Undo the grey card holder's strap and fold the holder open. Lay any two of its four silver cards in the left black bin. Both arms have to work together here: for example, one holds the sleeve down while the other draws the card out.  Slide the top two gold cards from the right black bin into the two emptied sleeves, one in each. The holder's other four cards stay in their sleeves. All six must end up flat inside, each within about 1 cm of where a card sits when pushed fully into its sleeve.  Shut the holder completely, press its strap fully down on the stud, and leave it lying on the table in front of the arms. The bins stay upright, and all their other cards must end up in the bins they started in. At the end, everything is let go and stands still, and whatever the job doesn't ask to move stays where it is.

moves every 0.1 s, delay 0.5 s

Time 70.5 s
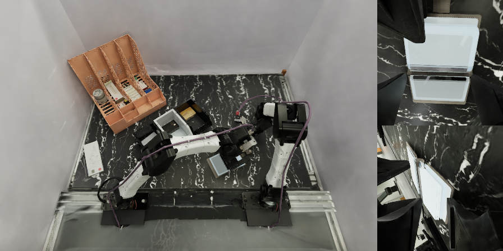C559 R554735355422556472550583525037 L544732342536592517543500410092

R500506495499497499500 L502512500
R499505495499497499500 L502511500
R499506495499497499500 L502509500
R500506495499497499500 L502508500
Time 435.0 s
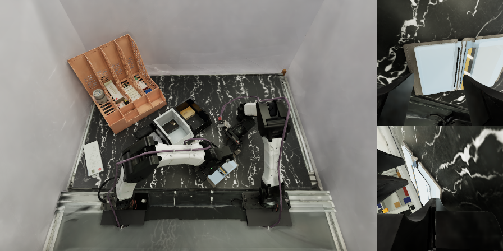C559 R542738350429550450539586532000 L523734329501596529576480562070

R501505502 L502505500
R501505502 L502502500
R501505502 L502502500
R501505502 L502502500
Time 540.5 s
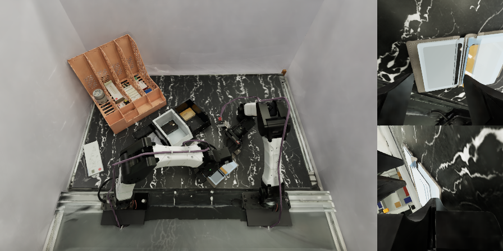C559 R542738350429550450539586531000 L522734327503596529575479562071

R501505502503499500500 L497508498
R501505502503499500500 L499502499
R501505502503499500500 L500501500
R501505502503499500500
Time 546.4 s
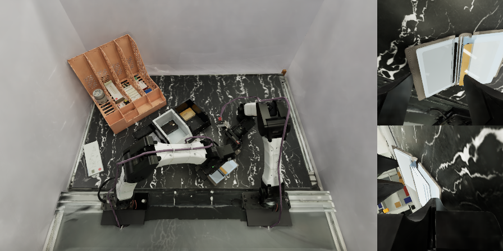C559 R542738350429550450539586531000 L523731329500596528577482562071

R501505502503499500500 L502502501
R501505502503499500500 L502502501
R501505502503499500500 L502502501
R501505502503499500500 L502502501
R501505502503499500500 L502497501506500492500
R501505502503499500500 L502492500513500484500
R501505502503499500500 L501488500518500478500
R501505502503499500500 L502485501521499475500
R501505502503499500500 L503488500518499479500
R501505502503499500500 L495500492512501487500
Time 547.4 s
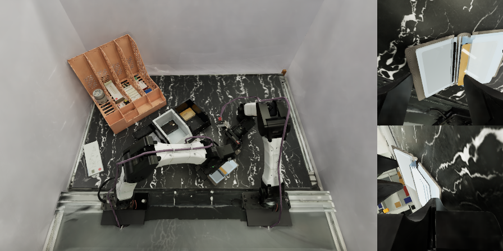C559 R542738350429550450539586531000 L523731329500596528577482562071

R501505502503499500500 L493511488505503497500
R501505502503499500500 L492517488500504504500
R501505502503499500500 L495518490495505510500
R501505502503499500500 L495522491492506515500
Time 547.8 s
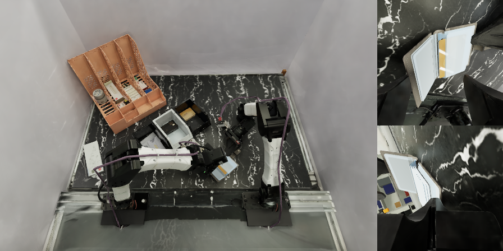C559 R542738350429550450539586531000 L527722334528582551562444555071

R501505502503499500500 L492526487490507517500
R501505502503499500500 L484535483490507520500
R501505502503499500500 L474545476489508523500
R501505502503499500500 L472549472489509523500
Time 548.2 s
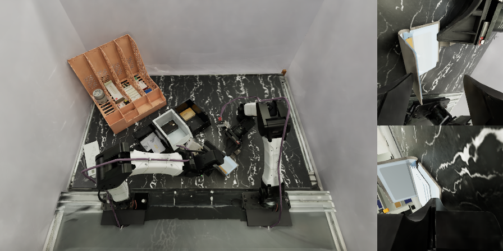C559 R542738350429550450539586531000 L531716337538570560551430549071

R501505502503499500500 L473547473489509523500
R501505502503499500500 L474546473489509522500
R501505502503499500500 L475543474489508521500
R501505502503499500500 L476536477490507518500
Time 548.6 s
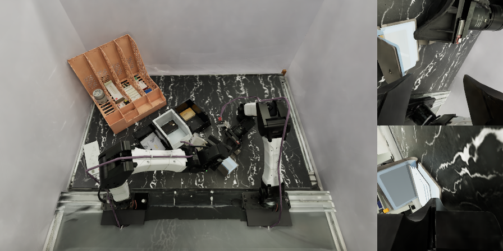C559 R542738350429550450539586531000 L536711341540567562547427549071

R501505502503499500500 L476532480491505516500
R501505502503499500500 L476530482492504516500
R501505502503499500500 L478527485493503514500
R501505502503499500500 L479523489495502513500
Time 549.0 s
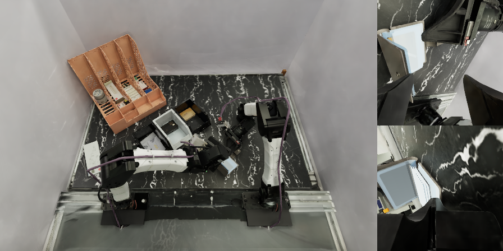C559 R542738350429550450539586531000 L535715339538571560552430549070

R501505502503499500500 L480522490496501512500
R501505502503499500500 L480521491496501512500
R501505502503499500500 L480520492497501511500
R501505502503499500500 L489504501500499504500
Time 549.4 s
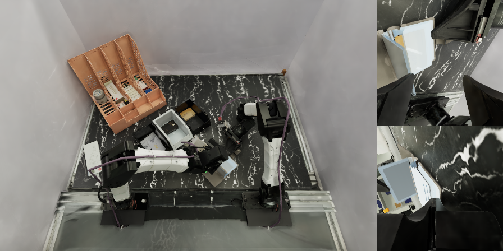C559 R542738350429550450539586531000 L535717337538574556556434550070

R501505502503499500500 L499488507503497497500
R501505502503499500500 L506483509504497494500
R501505502503499500500 L507483508504497494500
R501505502503499500500 L506483508504497494500
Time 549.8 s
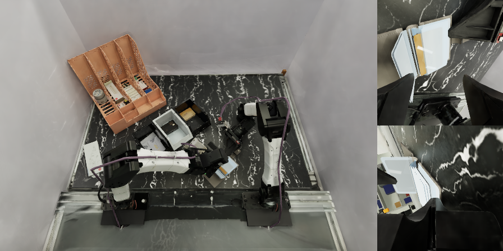C559 R542738350429550450539586531000 L529726332528582549567446552070

R501505502503499500500 L507484507503498494500
R501505502503499500500 L507487506502498495500
R501505502503499500500 L506492504501498496500
R501505502503499500500 L504496503
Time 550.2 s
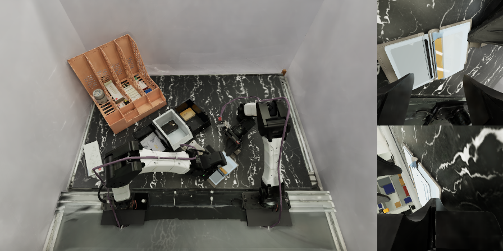C559 R542738350429550450539586531000 L528726332527583549567447552070

R501505502503499500500 L504498502
R501505502503499500500 L503498502
R501505502503499500500 L503499501
R501505502503499500500 L502499501
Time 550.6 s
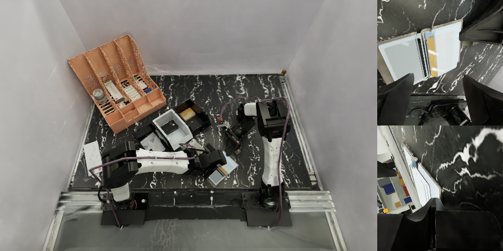C559 R542738350429550450539586531000 L528723333529581552565444551070

R501505502503499500500
R501505502503499500500
R501505502503499500500 L499503500
R501505502503499500500 L499503500
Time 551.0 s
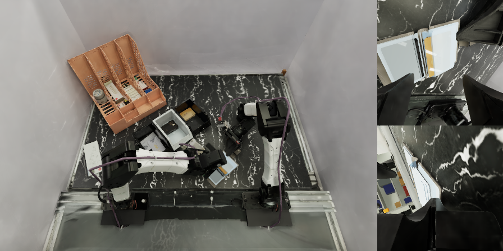C559 R542738350429550450539586531000 L529723334530580552564443551070

R501505502503499500500 L499503500
R501505502503499500500 L499502500
R501505502503499500500 L499503499
R501505502503499500500 L499502499
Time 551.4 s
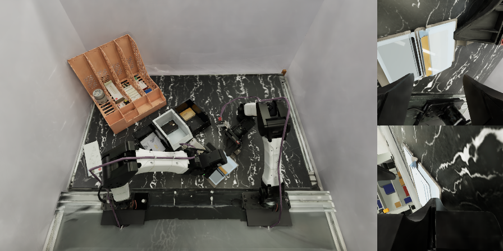C559 R542738350429550450539586531000 L529722334530580552564443552070

R501505502503499500500 L499503499
R501505502503499500500 L493505493496501506500
R501505502503499500500 L486508488492501510500
R501505502503499500500 L481513484489501514500
R501505502503499500500 L476520480486501518500
R501505502503499500500 L475528480485501520500
R501505502503499500500 L476530482485500519500
R501505502503499500500 L478527485486500517500
R501505502503499500500 L482520488490500513500
R501505502503499500500 L486516490491500511500
R501505502503499500500 L488514490492500509500
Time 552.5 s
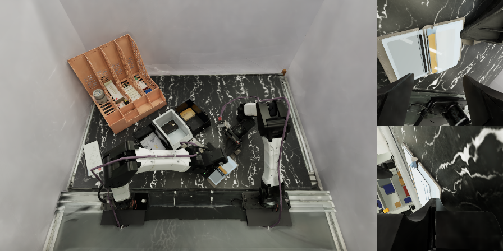C559 R542738350429550450539586531000 L527723331522586545569453555070

R501505502503499500500 L490515491492500509500
R501505502503499500500 L489517492492500510500
R501505502503499500500 L489514493493500509500
R501505502503499500500 L489513493493500508500
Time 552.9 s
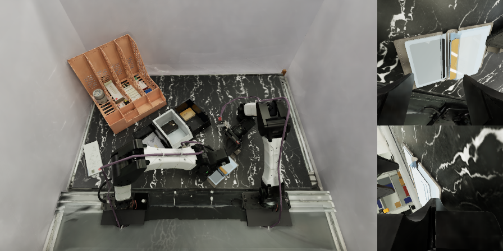C559 R542738350429550450539586531000 L524729329512592538573466559070

R501505502503499500500 L489511493493500508500
R501505502503499500500 L490510493494501507500
R501505502503499500500 L491509493495501506500
R501505502503499500500 L490507493496501506500
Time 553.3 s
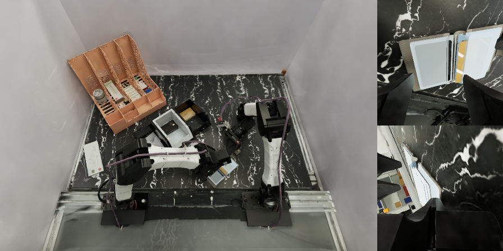C559 R542738350429550450539586531000 L524732329508594534575472560070

R501505502503499500500 L490506493496501506500
R501505502503499500500 L490506493496501505500
R501505502503499500500 L491507493496501505500
R501505502503499500500 L492506494497501504500
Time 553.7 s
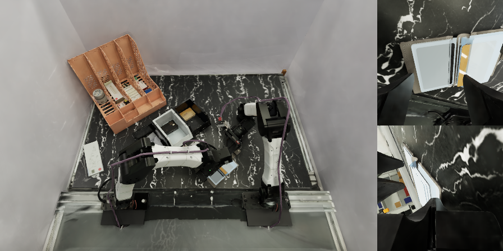C559 R542738350429550450539586531000 L523733329506595532575475562070

R501505502503499500500 L493505495498501504500
R501505502503499500500 L495503497
R501505502503499500500 L497501498
R501505502503499500500
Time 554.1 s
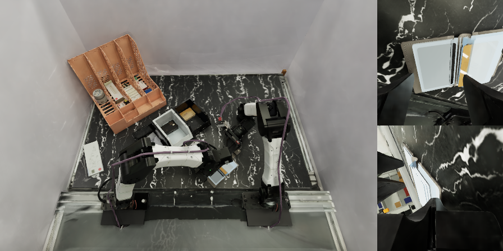C559 R542738350429550450539586531000 L523733328504595530575477562070

R501505502503499500500
R501505502503499500500
R501505502503499500500 L501502500
R501505502503499500500 L500504500
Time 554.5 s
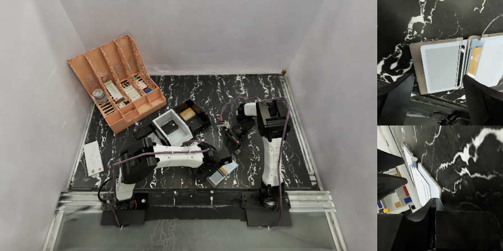C559 R542738350429550450539586531000 L521734327502596529576480562070

R501505502503499500500 L501506500
R501505502503499500500 L500508500
R501505502503499500500 L499510500
R501505502503499500500 L500511500
R501505502503499500500 L500509500
R501505502503499500500 L500508500
R501505502503499500500 L500506500
R501505502503499500500 L499505500
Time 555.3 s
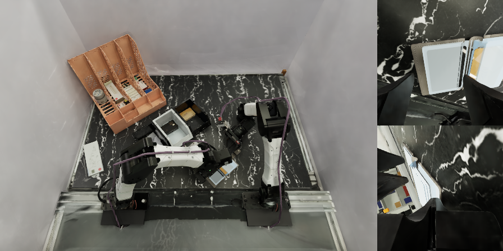C559 R542738350429550450539586531000 L521735327501596528576481562070

R501505502503499500500 L499506500
R501505502503499500500 L499505500
R501505502503499500500 L501502500
R501505502503499500500
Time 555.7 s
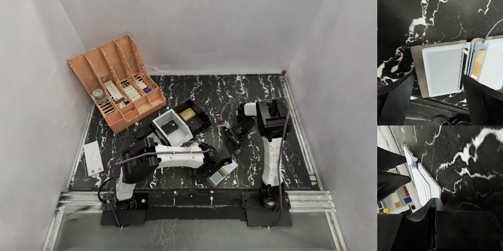C559 R542738350429550450539586531000 L521736327501596528576481562070

R501505502503499500500
R501505502503499500500
R501505502503499500500
R501505502503499500500
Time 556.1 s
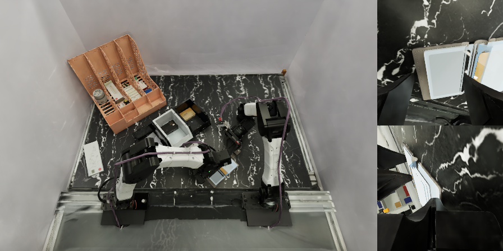C559 R542738350429550450539586531000 L521737327501596528577481562070

R501505502503499500500
R501505502503499500500 L503501502
R501505502503499500500 L505501503
R501505502503499500500 L506501505
R501505502503499500500 L508501506
R501505502503499500500 L509500506
R501505502503499500500 L509500507
R501505502503499500500 L508499507
R501505502503499500500 L507497507
R501505502503499500500 L506495507
R501505502503499500500 L506493507
R501505502503499500500 L506489507
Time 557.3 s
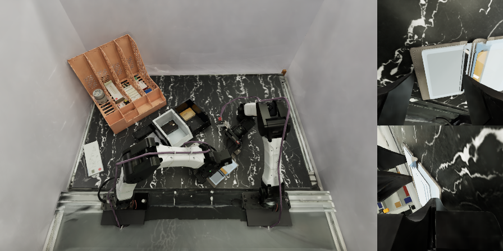C559 R542738350429550450539586531000 L521737327501596528577482560070

R501505502503499500500 L506486507
R501505502503499500500 L506483506
R501505502503499500500 L506480507
R501505502503499500500 L507479508
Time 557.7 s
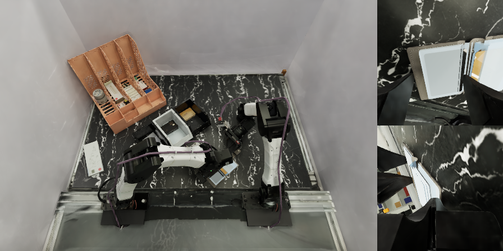C559 R542738350429550450539586531000 L522737327501596528578482561070

R501505502503499500500 L509479509
R501505502503499500500 L510479510501498498500
R501505502503499500500 L511479511501498497500
R501505502503499500500 L511483511501498497500
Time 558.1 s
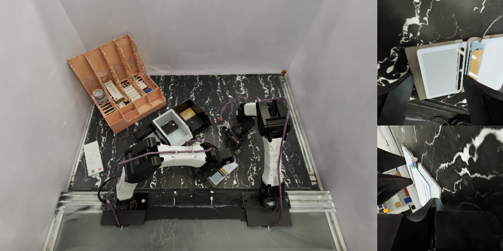C559 R542738350429550450539586531000 L522735328500596528578483561070

R501505502503499500500 L510486510502498496500
R501505502503499500500 L510488510502498496500
R501505502503499500500 L510489510502498496500
R501505502503499500500 L510489510502498496500
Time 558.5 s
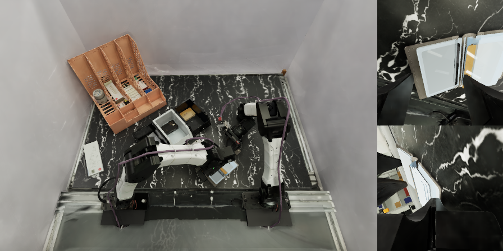C559 R542738350429550450539586531000 L523732328498596527578484561070

R501505502503499500500 L509489510502498496500
R501505502503499500500 L509490509502498496500
R501505502503499500500 L508493508503498496500
R501505502503499500500 L508495507503498496500
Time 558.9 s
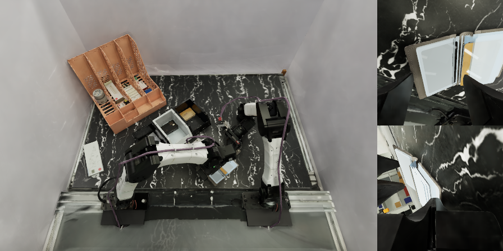C559 R542738350429550450539586531000 L523732328498596526578485561070

R501505502503499500500 L507496507503498496500
R501505502503499500500 L507496507503499496500
R501505502503499500500 L507496506503499496500
R501505502503499500500 L507497506503499497500
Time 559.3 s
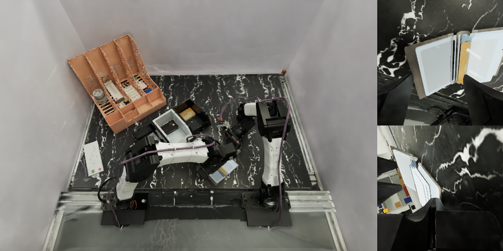C559 R542738350429550450539586531000 L524730329498597526578485561071

R501505502503499500500 L507497506503499497500
R501505502503499500500 L506497506503499497500
R501505502503499500500 L506497506502499497500
R501505502503499500500 L506497506502499497500
R501505502503499500500 L506497505502499497500
R501505502503499500500 L506497505502499497500
R501505502503499500500 L506497505502499497500
R501505502503499500500 L506497505502499497500
R501505502503499500500 L506497505502499497500
R501505502503499500500 L506497505502499497500
R501505502503499500500 L506495505502499497500
R501505502503499500500 L505492505502499497500
R501505502503499500500 L507490506502499497500
R501505502503499500500 L508487507502499497500
R501505502503499500500 L509486508502499497500
R501505502503499500500 L510487508502499497500
R501505502503499500500 L510490508
R501505502503499500500 L501496500499501503500
R501505502503499500500 L485508485494503510500
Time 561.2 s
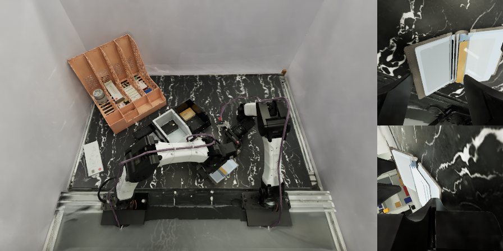C559 R542738350429550450539586531000 L524729329499597526578485561072

R501505502503499500500 L477517477491504514500
R501505502503499500500 L473521474490504516500
R501505502503499500500 L472521474489504516500
R501505502503499500500 L472521474489504515500
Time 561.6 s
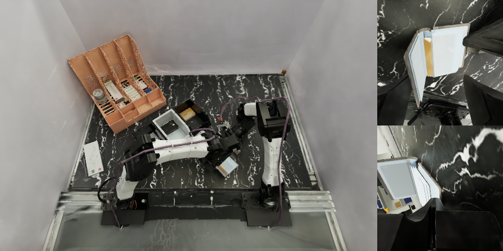C559 R542738350429550450539586531000 L534720338512593536571467562071

R501505502503499500500 L471520473489504516500
R501505502503499500500 L471520473489504515500
R501505502503499500500 L472518475490504515500
R501505502503499500500 L475513480492503512500
